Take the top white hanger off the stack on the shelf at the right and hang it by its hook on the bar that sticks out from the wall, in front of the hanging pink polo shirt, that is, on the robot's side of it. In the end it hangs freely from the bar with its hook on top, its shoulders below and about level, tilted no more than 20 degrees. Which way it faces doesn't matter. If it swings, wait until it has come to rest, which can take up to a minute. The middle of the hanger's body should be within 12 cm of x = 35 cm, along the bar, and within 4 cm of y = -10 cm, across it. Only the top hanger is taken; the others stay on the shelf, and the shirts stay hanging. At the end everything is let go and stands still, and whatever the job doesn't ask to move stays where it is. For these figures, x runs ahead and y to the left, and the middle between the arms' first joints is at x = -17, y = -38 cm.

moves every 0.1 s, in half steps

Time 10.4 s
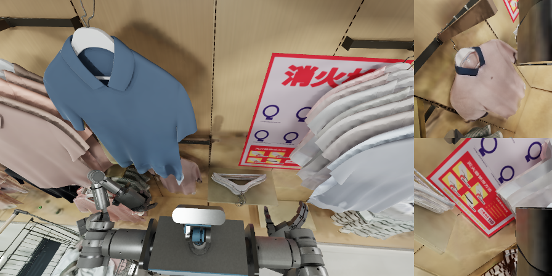C548 R609761338507535594400499508162e604759264 L388761373506533594596526485168e357743324

R493508512494494496460 L504500498500498496460
R485516527488490493460 L508502494500498492460
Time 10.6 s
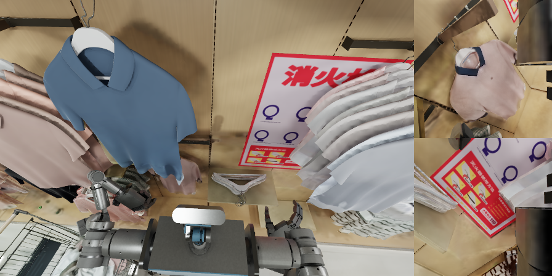C548 R607763340505538592400501505127e605759264 L388761373505533594596524486133e357743323

R473530549477480487460 L513504487499496486460
R459540568469472484460 L517504483499492480460e482514461
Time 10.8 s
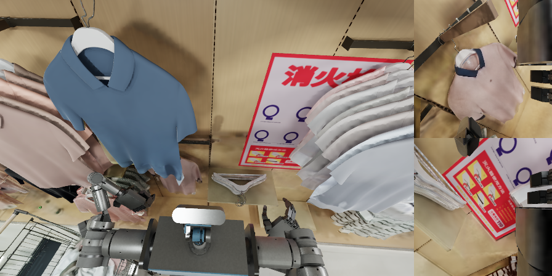C548 R603768346500548588400507496093e607758266 L391761372505533594598517489099e357745321

R454546574465468480471 L525506479501490474460e481522447
R452548579463466478487 L529510472499488472465
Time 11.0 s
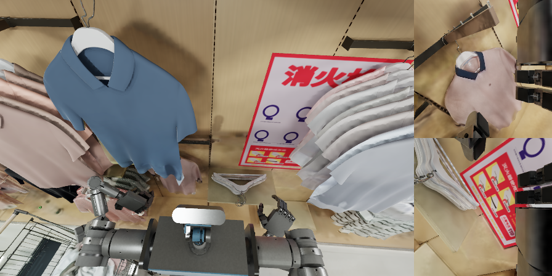C548 R599772352495558582402511486074e611758267 L392762370504533594599510492072e355747316

R452548581461466478500 L531510472498486468484
R452548581461466480500 L533510472498486466500
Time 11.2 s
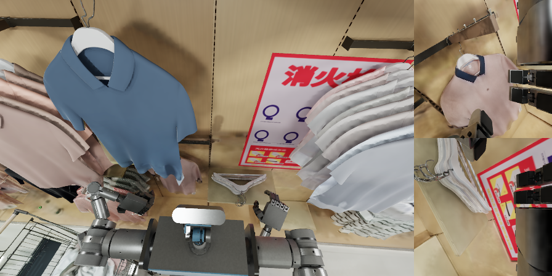C548 R592779363489573567407516467071e618756271 L397763366503532595600494499056e360753309

R454548580463466480500 L533508472498488466500e527536437
R454546580463468480500 L533508472500488468500e531532432
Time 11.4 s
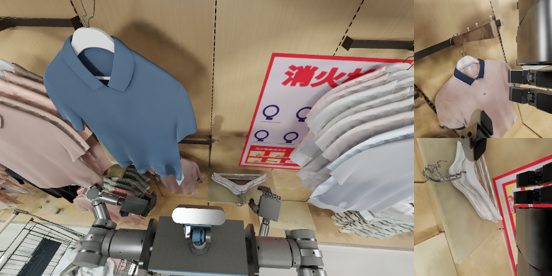C548 R586785371487583554414517452071e623754275 L401763364503532595598481504056e363757303

R452548583461468478500 L533510470498486468500
R452548583463466478500 L533510470498486466500
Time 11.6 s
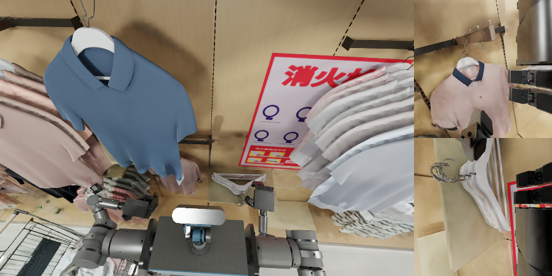C548 R580791380488592538422516439071e626752281 L404764361501532595595469509056e368760296

R453550589465468480500 L531510470498486468500
R451552591463470482500 L533508472498486468500
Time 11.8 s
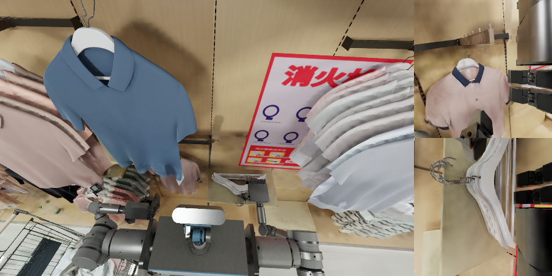C548 R574798389491597523431511428071e628750289 L408765358500532595590458514056e374762289

R452550587467472484500 L527506477499490472500
R454546582473476485500 L523506481499492476500
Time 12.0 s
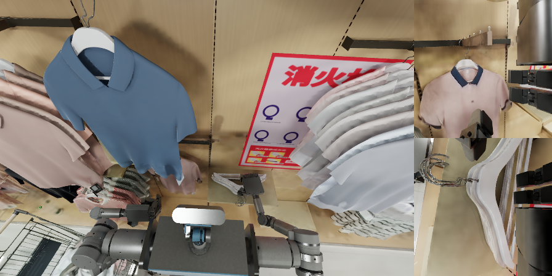C548 R569804398496599510440506420072e626749298 L411765356500532595584449517056e379763284

R471532564481484487500 L515504487499494484500
R482518541490490493500 L510504491499496490500
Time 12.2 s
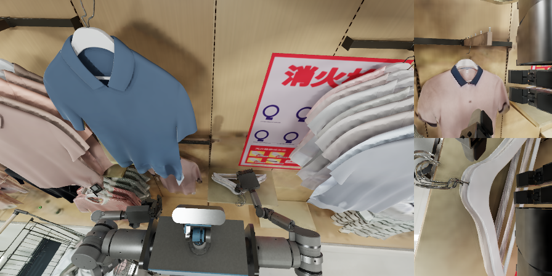C548 R566807403499600505444504417072e623747303 L412766355500532595582446519056e382763281

R493504522496496498500 L504502496
R500498508
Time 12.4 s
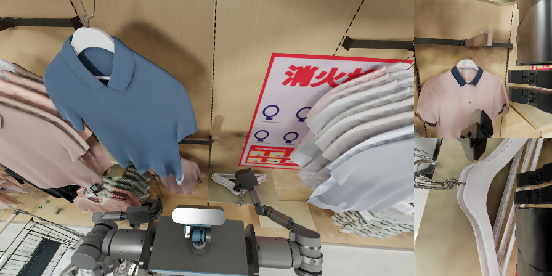C548 R564808405500600502446502416072e622747306 L413766354499532595580444519056e383763280

R504498504
R504498502
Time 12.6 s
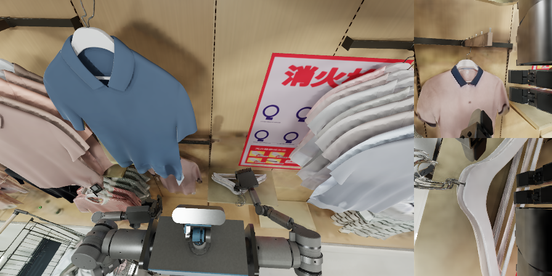C548 R564808405500600502446502416072e622747306 L413766354499532595580444519056e383763280

R504498502
R504498502
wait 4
R504520496504500500500
R506540492506500502500
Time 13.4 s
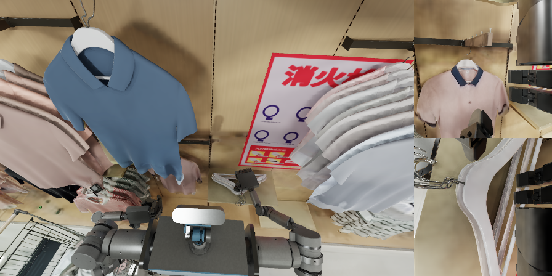C548 R565810405499600504445503416072e621747306 L413766355499532595580444519056e383763280

R504540494
R502536498
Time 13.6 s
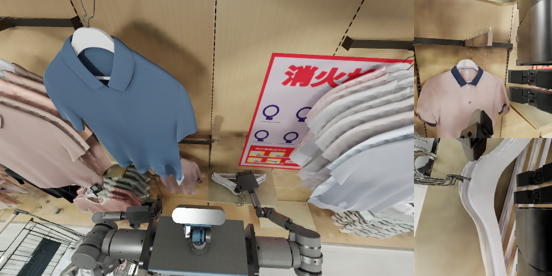C548 R566815404499600505445503416072e619747307 L413766355499532595580444520056e383763280

R500528500
R500526500
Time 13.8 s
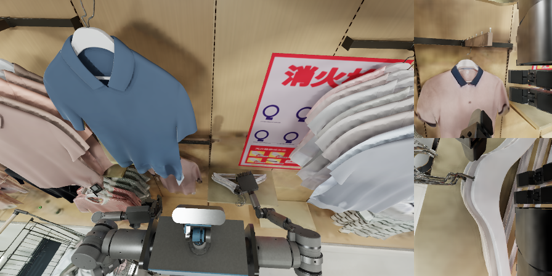C548 R566818404499600505445503416072e617748307 L413766355499532595580444520056e383763280

R500514500
hold
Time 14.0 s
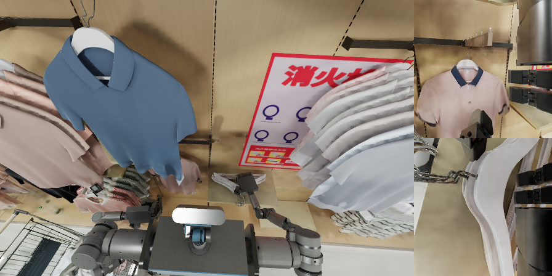C548 R566820404499600504445503416072e616748307 L413766355499532595580444520056e383763280

hold
hold
hold
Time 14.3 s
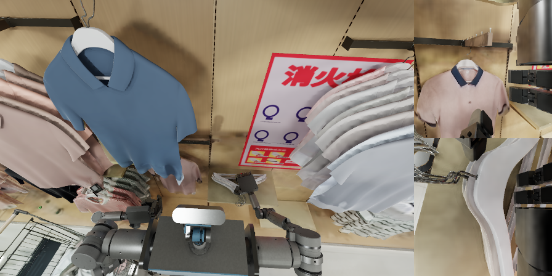C548 R566820404499600504445503416072e616748307 L413766355499532595580444520056e383763280

R500500500500500500460
R500500500500500500460
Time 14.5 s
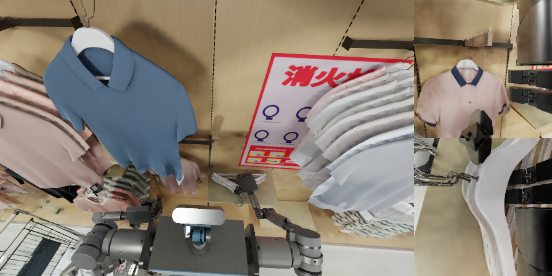C548 R566820404499600504445503416040e616748307 L413766355499532595580444520056e383763280

R500500500500500500480
R500500500500500500487
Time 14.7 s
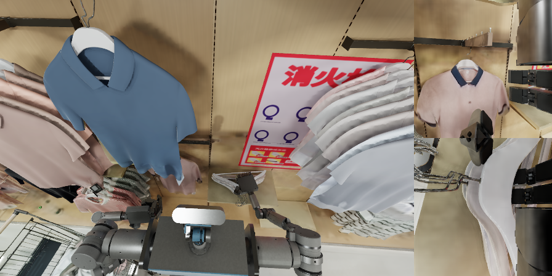C548 R566820404499600504445503416031e616748307 L413766355499532595580444520056e383763280

R500500500500500500492
hold
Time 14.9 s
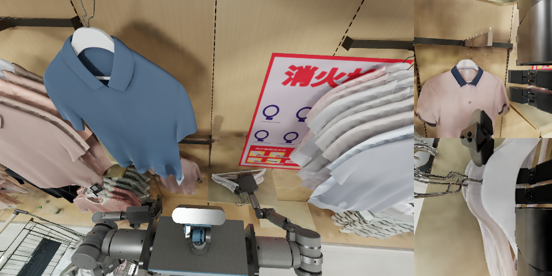C548 R566820404499600504445503416026e616748307 L413766355499532595580444520056e383763280

hold
hold
R500500500500500500507
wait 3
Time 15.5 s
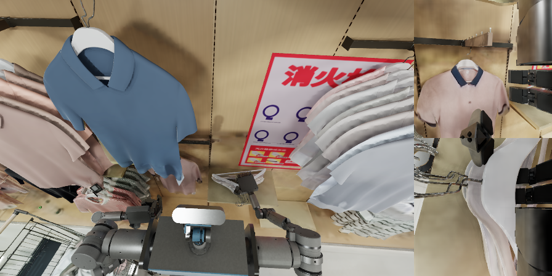C548 R566820404499600504445503416026e616748307 L412766355499532595580444520056e384763280

R500486500 L508504502498498496500
R500470498 L516506503496496492500
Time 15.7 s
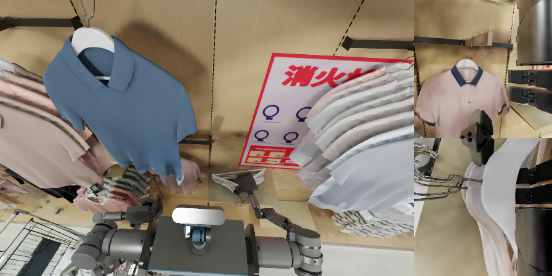C548 R565817404500600505446504416026e618748307 L414766355499533595579442521056e385763280

R494448494 L532512508493492484500
R493432490496500502500 L545516512491488478500
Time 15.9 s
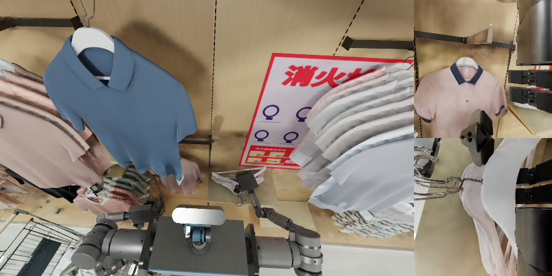C548 R565811403500600505446504416026e621747305 L417767356498535594574438525056e390763278

R467420476484502503500 L559520513486486471500
R444422463476502503500 L567524515484486467500
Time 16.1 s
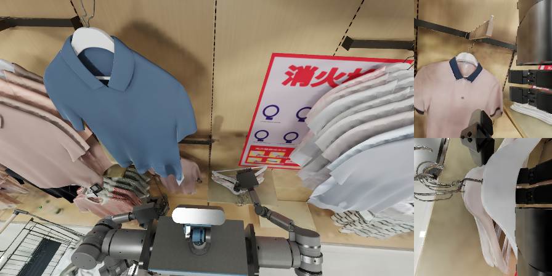C548 R562803401501600497444499417026e623748303 L424770358497540591565431533056e397763277

R452448470482500505500 L540514508491492478500
R438466465474502505500 L541512510491490480500
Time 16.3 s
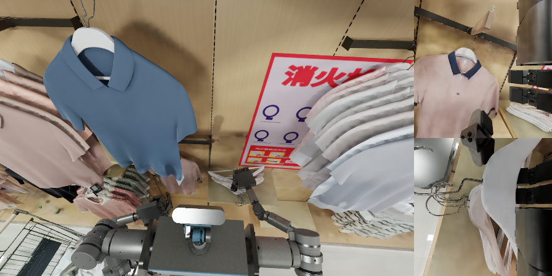C548 R557798398499600492445493417026e621749302 L428771358497543590560428536056e401762276

R413462448460504504500 L561520519486486471500
R393456437454504508500 L569518520484484465500
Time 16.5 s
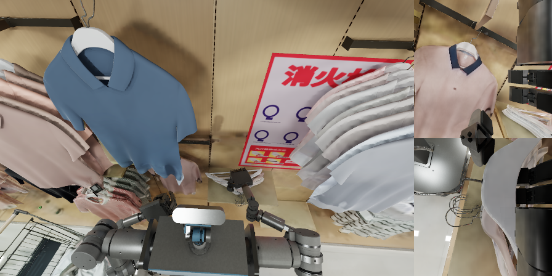C548 R548794391498596473442477422026e612750306 L435774361497549587547424544056e409759275

R391454438456504506500 L571516522484484463500
R393452441456502504500 L571516526484484463500
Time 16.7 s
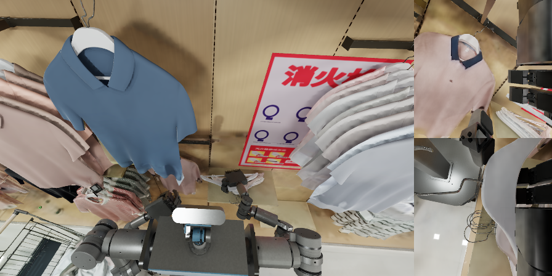C548 R537790384496590457441463428026e602748313 L443776363499554584533421552056e416757275

R399454443456504504500 L571512526484484465500e538478494
R397452441458504504500 L572510528482484465500e530480492
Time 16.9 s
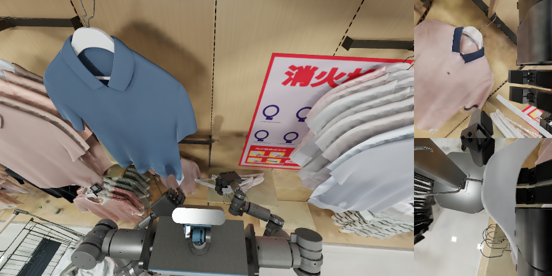C548 R526785378494581442440451437025e591743319 L450777367501559580519421558056e421754275

R399454443458504504500 L570510528482486465500
R403458445458504504500 L561506525486486471500
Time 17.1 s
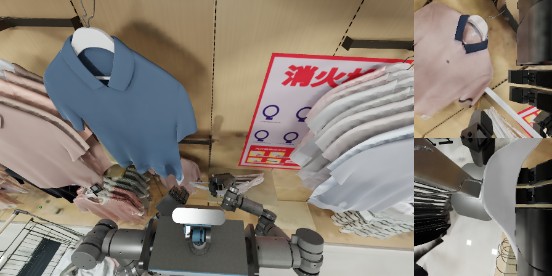C548 R516781372492571430440440447025e580736323 L457779370504564577506423564056e425752276

R409458449462502502500e420420534 L551504521489488475500
R434470463474502501500e449434525 L537502516493492480500e500498504
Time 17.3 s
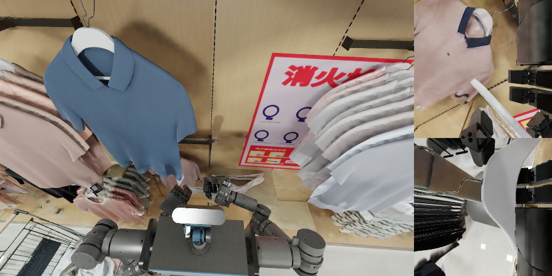C548 R507777366491560421440433456025e573729326 L462779372507566574496426567056e427751277

R461480478484502501500 L525502511495496488500e486506495
R481490487492500500500 L512500503
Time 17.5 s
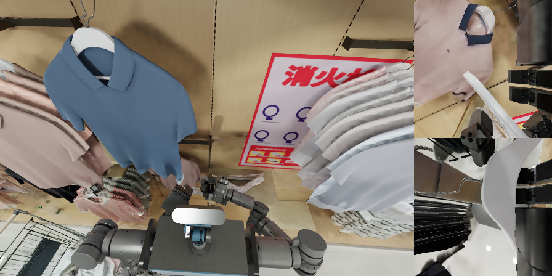C548 R505776365490557418439431460025e570725327 L464779373508567574493427568056e426751277

R496498498 L504498500
hold
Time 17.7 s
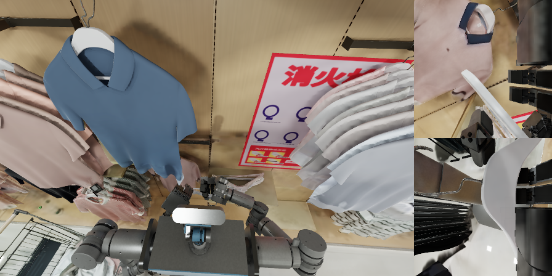C548 R504775364490556418440431460025e569724327 L465779373509567573493427568056e426751277

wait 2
L515506515502500500500
L530512529504500502500
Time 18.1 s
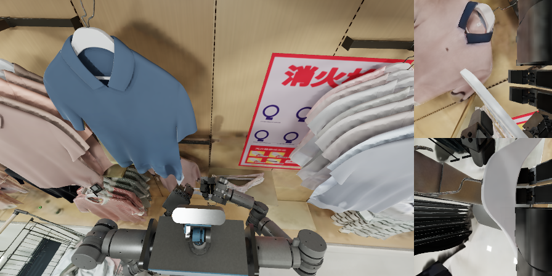C548 R504775364490556418440431460025e569724327 L467780375508567574492426567056e426752280

L534514528
L531516524e480512537
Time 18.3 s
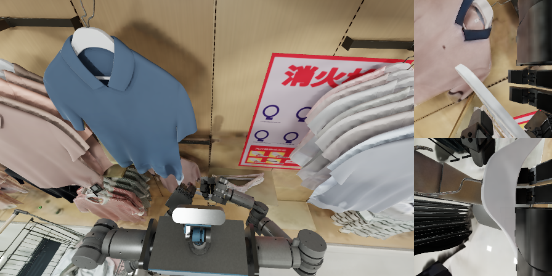C548 R504775364490556418440431460025e569724327 L470782378508566575493426567056e425752284

L525514521e478512531
L521510517
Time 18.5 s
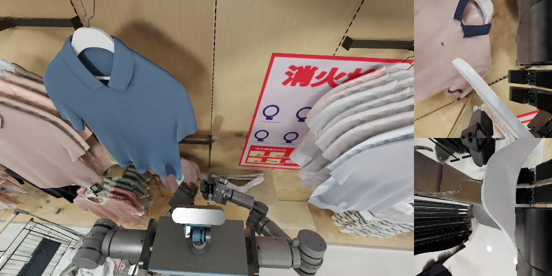C548 R504775364490556418440431460025e569724327 L473784380508566574493426567056e423753287

L512508507
L502500504
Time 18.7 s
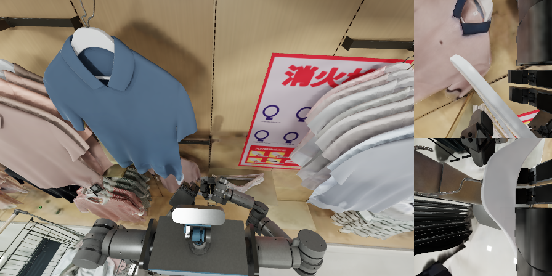C548 R504775364490556418440431460025e569724327 L474784381508566574493426567056e423753288

hold
hold
hold
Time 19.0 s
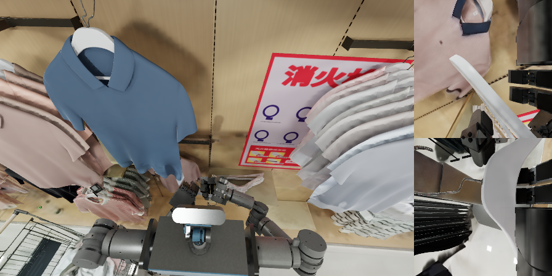C548 R504775364490556418440431460025e569724327 L474784381508566574493426567056e423753289

L500500500502500500460
L500502500502500500460
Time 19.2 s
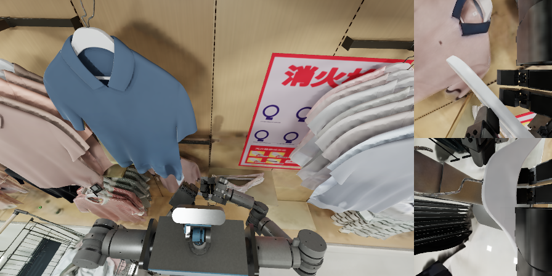C548 R504775364490556418440431460025e569724327 L474784381508566575493425566023e423753289

L502504502500500500485
L502504504500500500492
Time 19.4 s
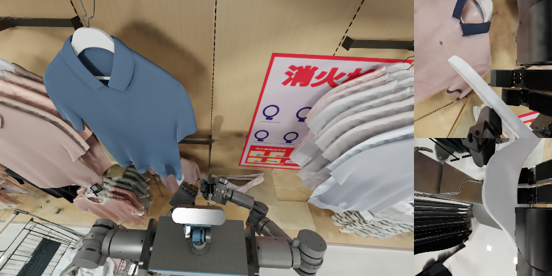C548 R504775364490556418440431460025e569724327 L474785381508566575493425566014e423753289

L500504506
L500504506e483506511
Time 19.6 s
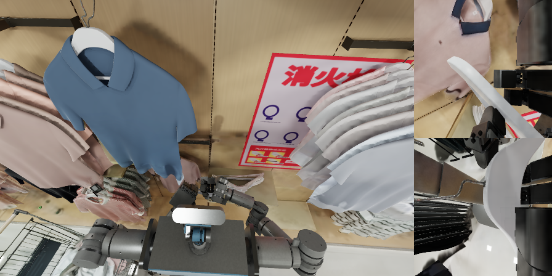C548 R504775364490556418440431460022e569724327 L474785381508566575493425566008e423753290

L500504504e484506505
hold
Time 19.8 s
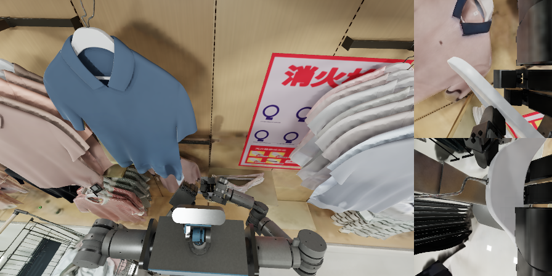C548 R504775364490556418440431460022e569724327 L474785382508566575493425566008e421754291

hold
hold
hold
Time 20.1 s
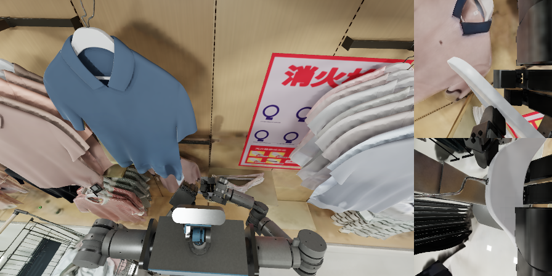C548 R504775364490556418439431460022e569724327 L474785382508566575493425566008e421754291

hold
hold
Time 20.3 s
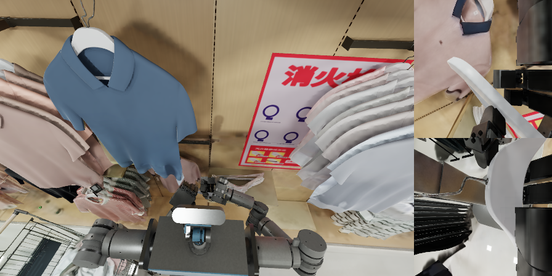C548 R504775364490556418439431460022e569724327 L474785382508566575493425566008e421754291

hold
R500500500500500500540
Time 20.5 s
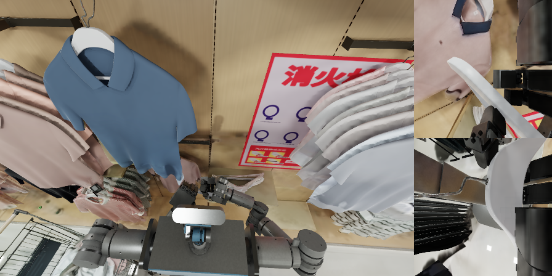C548 R504775364490556418439431460036e569724327 L474786382508566575493425566008e421754291

R500500500500500500540
R500500500500500500521
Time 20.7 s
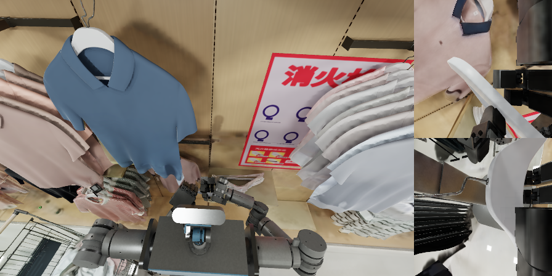C548 R504775364490556418439431460062e569724327 L474786382508566575493425566008e421754291

R500500500500500500508
hold
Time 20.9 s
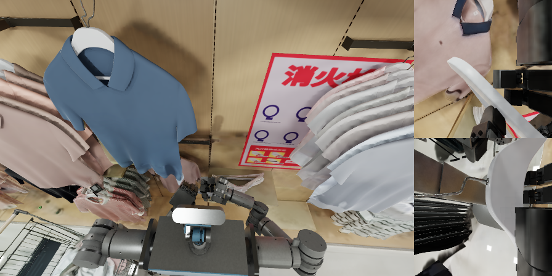C548 R504775364490556418439431460071e569724327 L474786382508566575493425566008e421754291

hold
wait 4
R501490514
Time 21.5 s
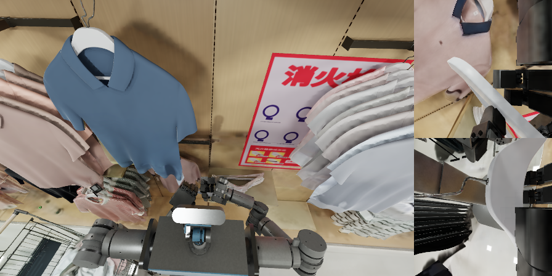C548 R504775365490556418440431460071e569724328 L474786382508566575493425566008e421754291

R501478524
R518462543506500500500
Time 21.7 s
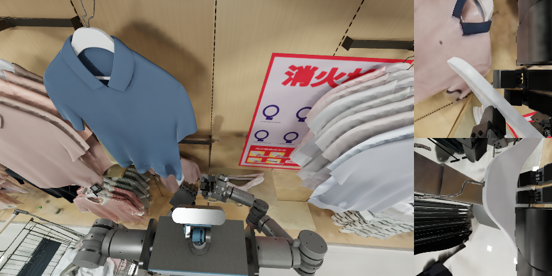C548 R504772368490557418440431460071e570720330 L474786382508566575493425566008e421754291

R533452558512500499500
R561466547526502501500 L482506493
